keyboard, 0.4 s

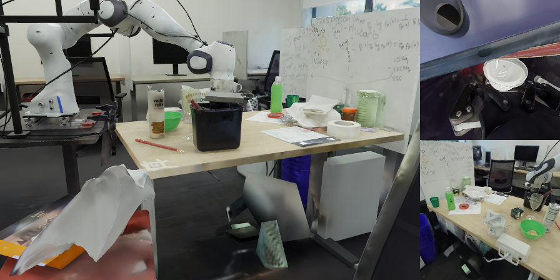R 29 336 1250, -8 100 1, -100 -8 0, 84. Camera 382, 0 27 96, 100 0 0

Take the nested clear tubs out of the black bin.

> a1 f1 w2 i1 x1
